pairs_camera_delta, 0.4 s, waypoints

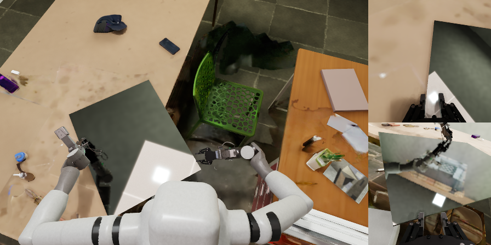R 76 186 1204, -94 15 30, -10 -97 20, 30. L -572 104 1242, -35 -26 90, 80 -58 14, 24. Camera 1192, 0 -40 -91

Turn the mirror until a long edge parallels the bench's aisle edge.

R: position x=-6 y=+12 z=-2 rotation rx=+0.0 ry=-0.4 rz=-0.9 grip=+1 | L: position x=+4 y=-5 z=+4 rotation rx=+0.0 ry=+0.8 rz=+0.6 grip=-1
